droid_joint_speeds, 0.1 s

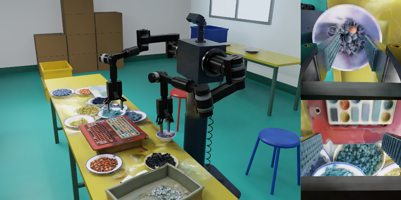R joints -2 91 -34 89 89 -61, 530 -145 144, 0 -1 -100, 99 12 0, 83. L joints 13 76 -91 103 -92 9, 277 112 76, 0 9 -100, 100 6 0, 38. Camera 945 1677 899, -32 -88 -34, -94 34 0

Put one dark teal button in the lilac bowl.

[0.00, 0.00, 0.00, 0.00, 0.00, 0.00, 0.00, -0.08, 0.00, -0.01, -0.08, -0.02, 0.00, 0.07]
